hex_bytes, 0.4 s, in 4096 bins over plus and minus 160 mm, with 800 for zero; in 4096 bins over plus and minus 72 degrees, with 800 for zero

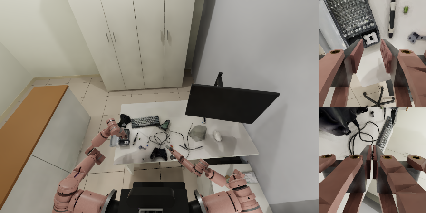R 50 1090 455, -56 41 72, -42 -89 19, 2. L -330 1070 529, 3 99 12, 97 0 -26, 28. Camera 1205, -1 77 64, 100 1 0

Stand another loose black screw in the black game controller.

95784E7D46DA7FEA75FFF800800800800800800A74
